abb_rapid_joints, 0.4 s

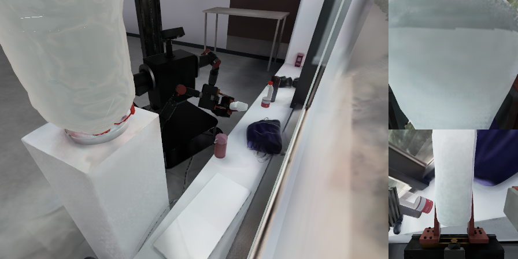R joints 151 -103 -137 -102 24 75 78, 369 143 593, 58 74 -33, 30 -57 -76, 70. L joints -67 -76 134 -110 140 49 -68, 398 228 538, 89 -12 45, 31 -57 -76, 38. Camera 1113 -736 1239, -61 51 -60, 64 76 0
T_ROB_R: MoveAbsJ [150.7,-102.5,-137.2,-101.5,24.0,75.1,77.7], vmax, fine, tool0;
T_ROB_R: g_MoveTo 70.0;
T_ROB_L: MoveAbsJ [-66.6,-76.2,133.6,-110.1,140.5,48.9,-68.3], vmax, fine, tool0;
T_ROB_L: g_MoveTo 37.7;

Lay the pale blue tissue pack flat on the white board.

T_ROB_R: MoveAbsJ [152.1,-106.9,-141.1,-85.7,22.1,62.9,76.9], vmax, fine, tool0;
T_ROB_L: g_MoveTo 33.7;
